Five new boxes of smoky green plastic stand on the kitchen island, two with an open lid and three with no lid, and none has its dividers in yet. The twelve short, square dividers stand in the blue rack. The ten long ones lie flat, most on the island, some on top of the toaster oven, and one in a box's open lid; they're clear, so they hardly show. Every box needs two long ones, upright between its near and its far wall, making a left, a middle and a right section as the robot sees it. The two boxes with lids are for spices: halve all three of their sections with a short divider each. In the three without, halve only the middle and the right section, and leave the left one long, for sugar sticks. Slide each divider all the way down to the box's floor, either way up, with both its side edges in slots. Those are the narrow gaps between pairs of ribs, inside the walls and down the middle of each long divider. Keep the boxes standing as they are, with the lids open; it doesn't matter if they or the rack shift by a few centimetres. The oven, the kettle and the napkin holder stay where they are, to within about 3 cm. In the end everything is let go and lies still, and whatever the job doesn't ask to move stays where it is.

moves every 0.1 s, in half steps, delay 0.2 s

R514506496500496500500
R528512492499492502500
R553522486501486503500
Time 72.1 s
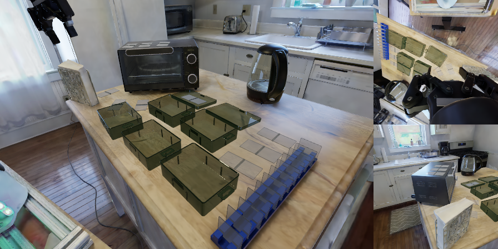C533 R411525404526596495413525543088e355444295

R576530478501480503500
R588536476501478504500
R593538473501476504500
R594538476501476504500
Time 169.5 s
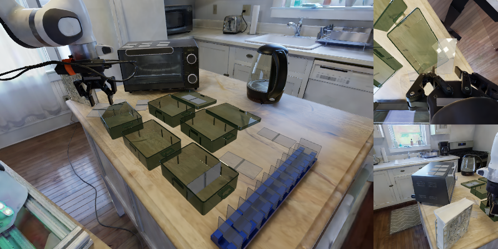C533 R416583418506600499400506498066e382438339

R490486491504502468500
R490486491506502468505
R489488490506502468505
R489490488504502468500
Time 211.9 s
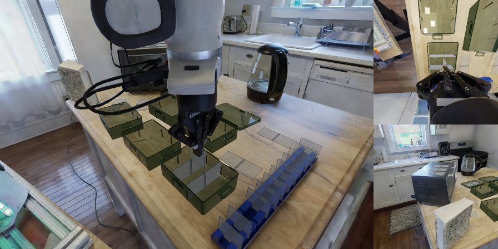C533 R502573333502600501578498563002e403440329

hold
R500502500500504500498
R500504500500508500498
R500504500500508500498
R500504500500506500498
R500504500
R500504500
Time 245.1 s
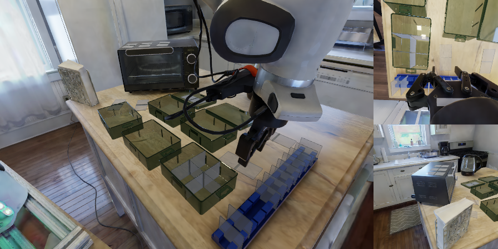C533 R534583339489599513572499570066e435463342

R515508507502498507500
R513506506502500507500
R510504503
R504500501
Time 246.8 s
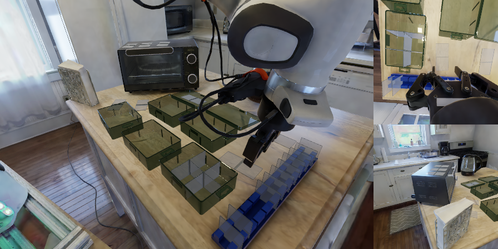C533 R537584340485598515571500571066e439468342

R496522499
R496536499
R498544499
R500544500
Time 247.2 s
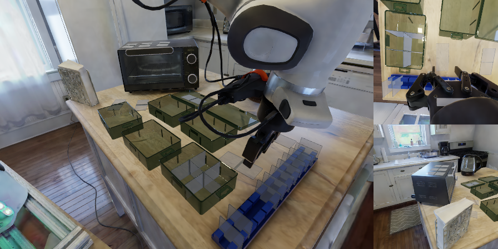C533 R537586340484598514571501570066e440469342

R506534502
R508528502502498494500
R510522503502498492500
R510522503502498492500
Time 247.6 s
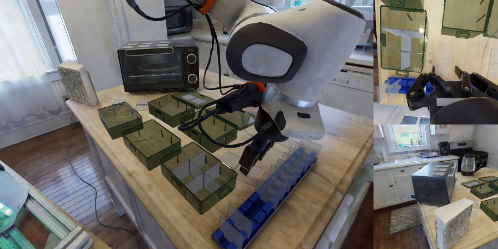C533 R535592340483598513571503570066e441471343

R508520502502498492500
R508522501502498494500
R506522500502498494500
R506518500502498494500
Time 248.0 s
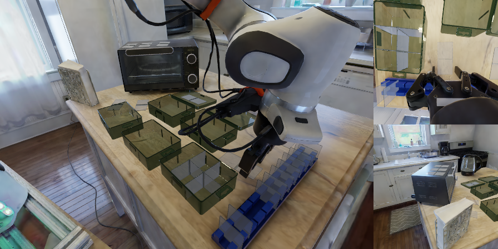C533 R536594340483598513571503570066e442472344

R508514501504498495500
R508508502504498493500
R510504501504498493500
R510504501502496492500
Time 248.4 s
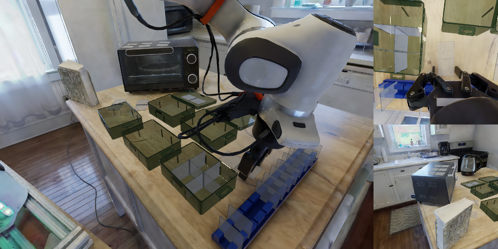C533 R535596340483598513572503570066e443473344

R508504502502496492500
R506504502502496494500
hold
R496502499
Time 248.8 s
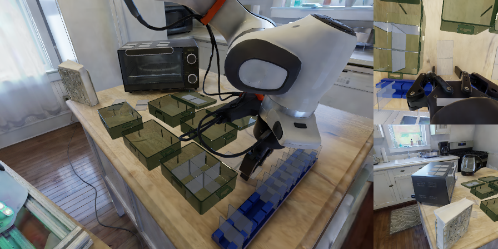C533 R537596340485598513571501570066e443473344

R494502498
R494500500500500500474
R496498501502500501474
R496500501500500500478
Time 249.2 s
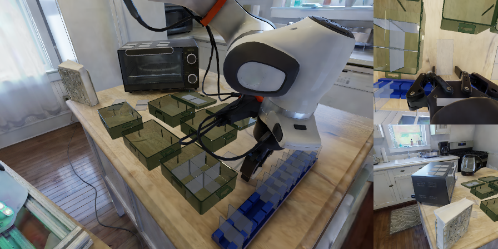C533 R537596340486598513571500571063e443473344

R493504502499500502487
R492504504499500502490
R492504504499500502490
R492504504499500502490
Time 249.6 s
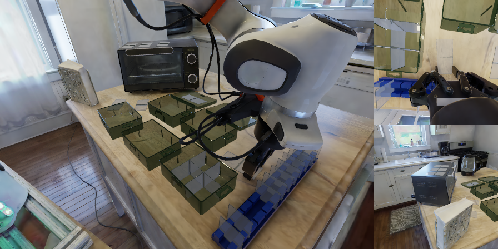C533 R537596340486598514571500571050e442472343

R492504504
R492504504
R492504504
R492504504
R492504504
R492504504
R492504504
R492504504
R492504504
R492504504
R492504504
R492504504
R492504504
R492504504
R492504504
R492504504
R492504504
R492492504
R492480504
R492444504
R492410504
R489378503
R484358499499498504490
R462372509496488505490
R441396519494478504490
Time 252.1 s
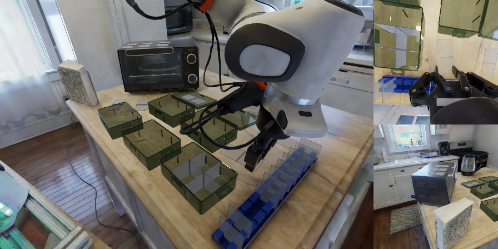C533 R538585342488598516569497572050e439468343

R419434531492468504490
R404462538492460504490
R414478527492464504490
R414484525494464500490
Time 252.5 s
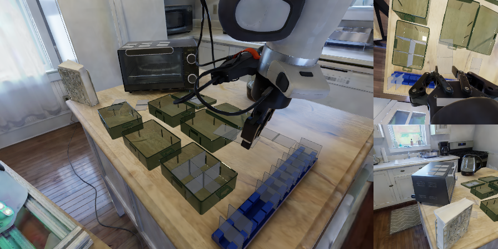C533 R531574348485598514559498581050e432460343

R417486524494460498490
R429484517496466499490
R426482522496464499490
R424480528497460497490
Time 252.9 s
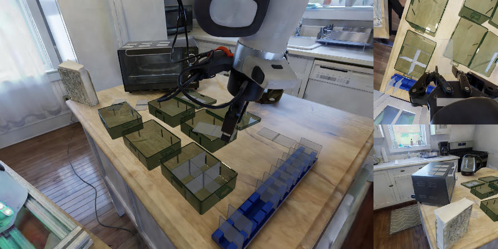C533 R520575354482598509542499591050e426455344

R434480523497464497490
R428482527497462497490
R423482530497460497490
R434482523497466497490
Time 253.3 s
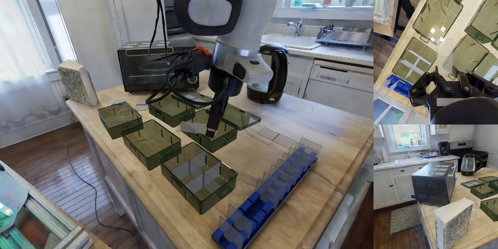C533 R510575360480598506525499597050e420451344

R431482526497464495490
R428482529497460495490
R438484522497464495490
R433484527497462497490
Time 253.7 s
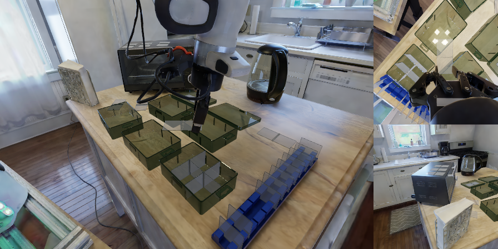C533 R500576366480598502506499600050e414447344

R430484528497460495490
R443484521499466496490
R437484526499464496490
R435484527499460496490
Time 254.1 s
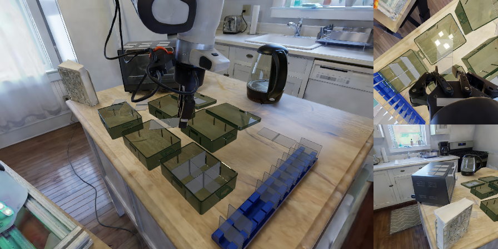C533 R489576373481598498486499599050e408444342

R445484522497466495490
R439484527497464495490
R436484530499460496490
R446486525499466496490
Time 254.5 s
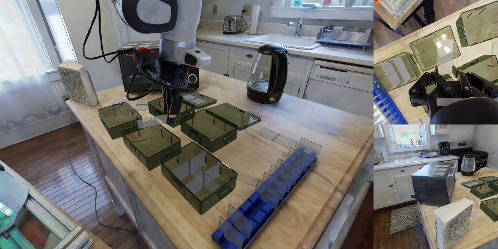C533 R480576379482598495468499595050e403442341

R441486527499464496490
R438486528499460496490
R448486523499464496490
R445486528499462496490
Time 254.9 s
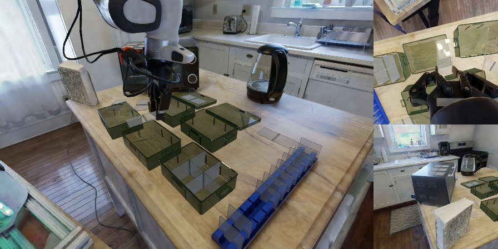C533 R469577385483598492451499587050e399441340

R442486532499460496490
R452486525499466496490
R447486529500464494490
R443488532500460494490
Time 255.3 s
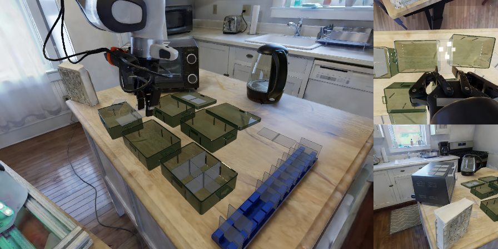C533 R459577391485598489435498576050e396440339

R452488526499466496490
R447488529499464496490
R445488533499460496490
R455488528500464494490
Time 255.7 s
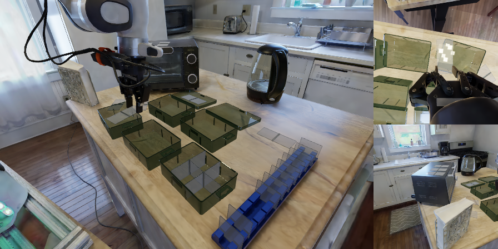C533 R449578397488598487422498562050e392439339

R450488532500462494490
R447488535502460494490
R457486530501466496490
R452486533501464496490
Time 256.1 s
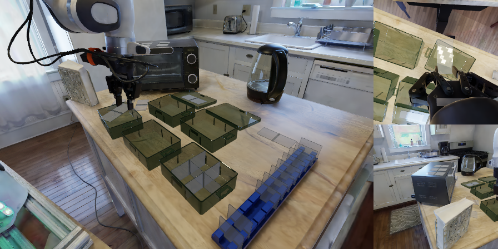C533 R440578404491599486411498546050e390438339

R449488536499460496490
R459488531500466494490
R453492535500464494490
R455494536502462494490
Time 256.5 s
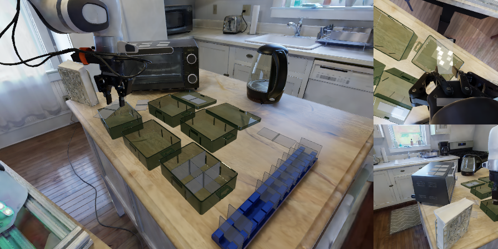C533 R430578410494599485404498528050e388438340

R458494533501464496490
R465498531501470496490
R475500526499474496490
R484502522499478496490
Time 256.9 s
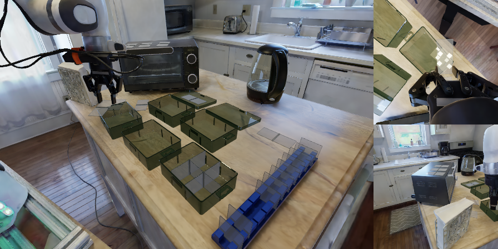C533 R420579415496599485401498511050e386438341

R491504520499482496490
R496506518499486496490
R499506516499488496490
R504504514499490496490
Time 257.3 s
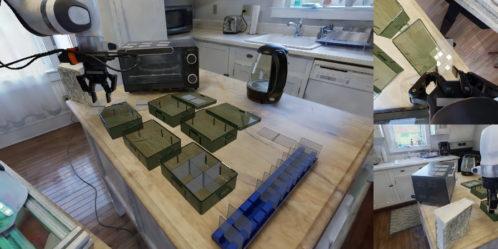C533 R416579418498599485400498501050e385438342

R509506511499494496490
R514508509499496496490
R517510507
R515512505
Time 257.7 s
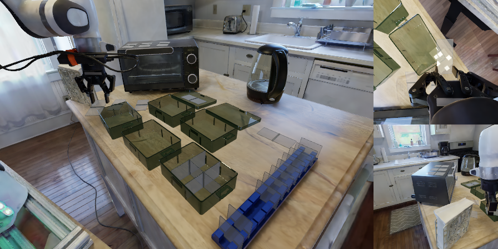C533 R414581419498599486400498498050e385439343

R515508505
R515504505
R515500505
R517498506
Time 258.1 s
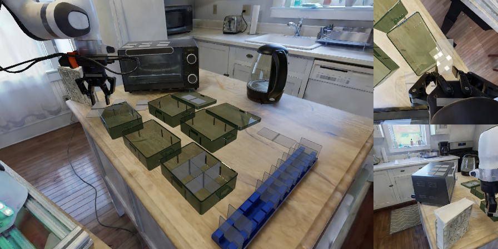C533 R414582419498599486400498497050e385439344

R517498506
R515498505
R513498506
R511498506
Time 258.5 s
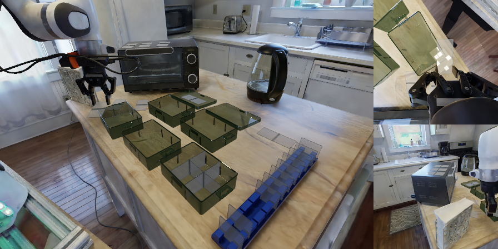C533 R415582419500599486400499496050e385439345

R506498506
R503500505
hold
hold
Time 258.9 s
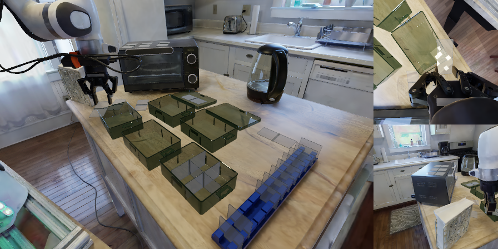C533 R417582419500599486400500496050e386439345

hold
R499498497
R499498496
R499498496
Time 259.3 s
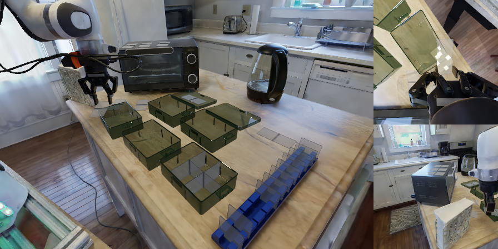C533 R416582420501599486400500497050e386439345

R499498496
R499498497
R499498497
R499498497498500499516
R499498497498500499516
R498498499500500500516
R498498499500500500507
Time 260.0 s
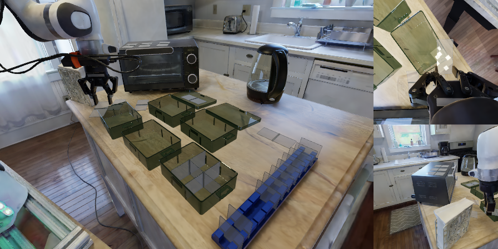C533 R416582419501599485400500497058e386439345

R500498500
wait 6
R500498494510500495500
R500498487518498491500
R500498481525498487500
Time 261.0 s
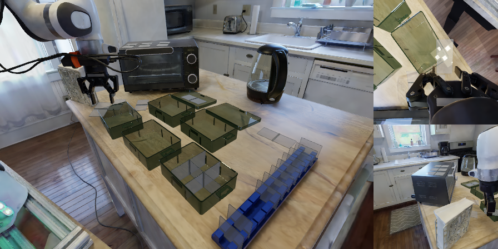C533 R416582420501599485400500497066e385439345

R497498470530498485500
R495492471525498481500
R491488476518498476500
R488484484512500475500
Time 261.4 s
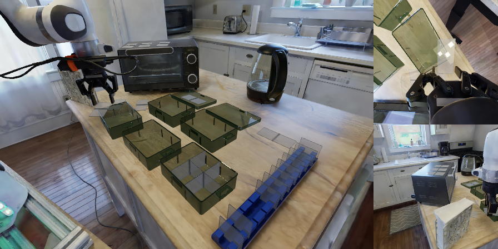C533 R417583418509600495400508496066e384438341

R484484491510500474500
R481488494510500474505
R481492494508500475505
R479496493508498475505
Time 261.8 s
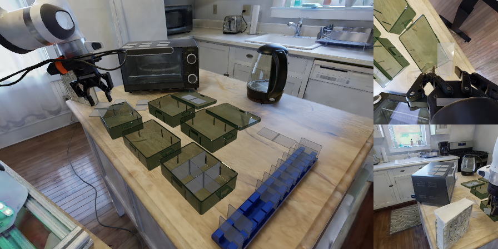C533 R416580417523597498403523496067e381437336

R480496491505498477500
R480498489504500476500
R483498488502500475500
R485500489502500473494
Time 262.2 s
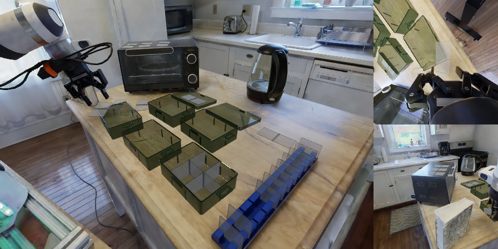C533 R414579418536593501407536496072e379437335

R487502489502500473494
R486504491502500475492
R485508493502498475500
R485514495501498477493
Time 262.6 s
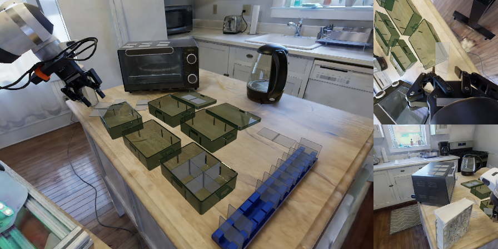C533 R412578417550587501413550498065e378437335

R483518494499498477500
R484526497500498468489
R485530500498498460492
R489534503498498461487
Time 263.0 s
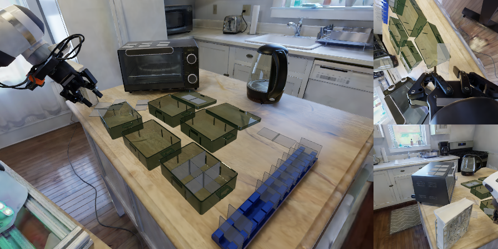C533 R413577416563578503422563498055e376437338

R492540506498498468492
R498540506498500480489
R504540506497500491494
R504536501495500496500
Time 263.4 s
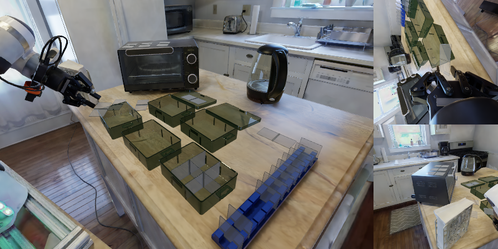C533 R413579416578563504437578499040e377439346

R504532499
R507530498
R504528495494500504500
R502526494494500504500
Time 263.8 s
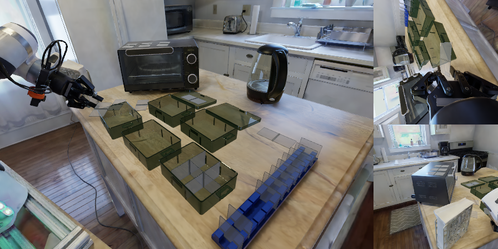C533 R415580417580560504440580500036e378441351

R498526493494500504500
R496524492494498504500
R494526492494500504500
R495524490494500504500
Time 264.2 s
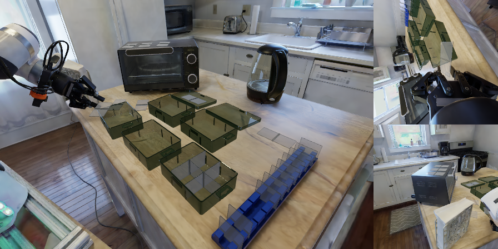C533 R416581417580559504441580500036e378441352

R494522492496500505500
R495518496
R496510501
R495506503
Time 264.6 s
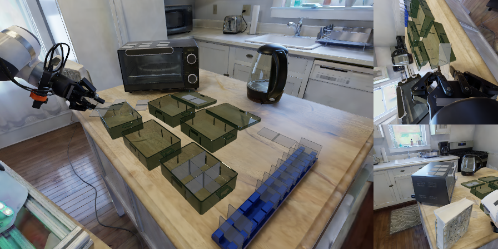C533 R416583416580560502440580498036e379442353

R495502503
hold
hold
hold
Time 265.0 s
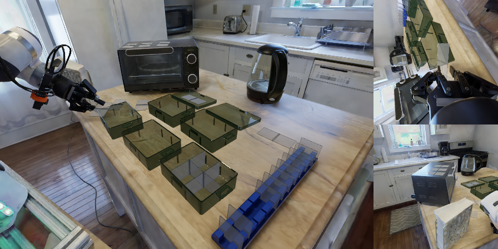C533 R415584416579561502439579498036e379442354

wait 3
R501496498
R501496498
R501496498
R501496498500500500469
R501494498500500500469
R501484498500500500468
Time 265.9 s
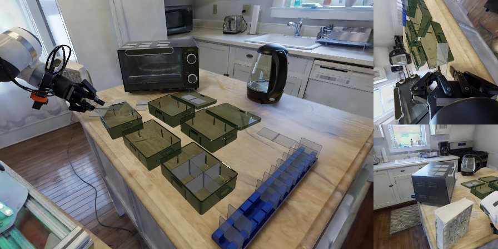C533 R415584417579561503439579498032e379442353

R499476497500500500477
R499472496497500501485
R500478487495500503491
R501486484492500504500
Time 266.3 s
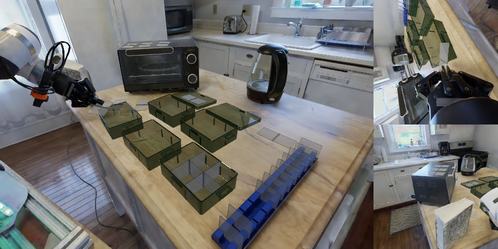C533 R416579419580560505440580500004e378441351

R506488481492500504500
R510480482492502506500
R512474483494504506500
R534468473494510513498
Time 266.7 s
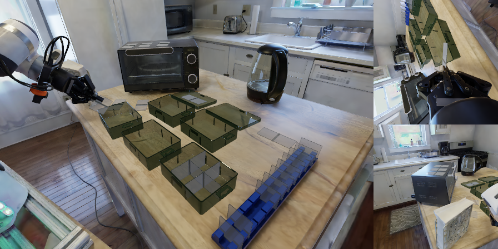C533 R417577418580560505440580500002e378440347

R557466466494516519498
R558472464496516520498
R569478461497518522498
R570488458499518523498
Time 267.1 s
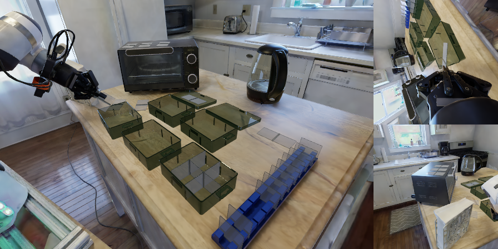C533 R424573416576565500436576503002e378438342

R577494456498520527498
R558498464497516522498
R559498467499516523498
R561500467501518523498
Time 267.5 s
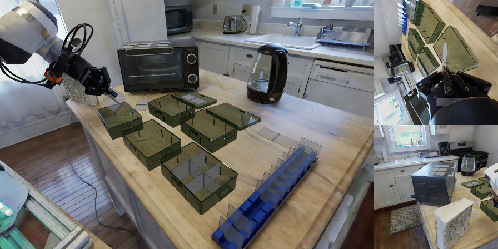C533 R436571411569572493429570510002e379437336

R572500464502520526498
R559500475501516521498
R564498478501516521498
R566498479503518522498
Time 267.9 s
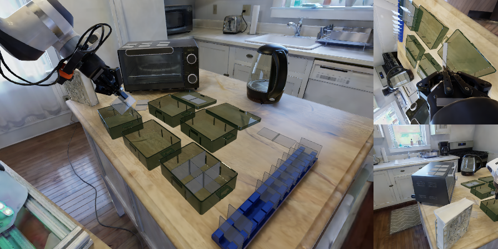C533 R446571406561578489424562519002e381437334

R577498476505520525498
R562500482504514520498
R567504482503514522498
R571508481505516523498
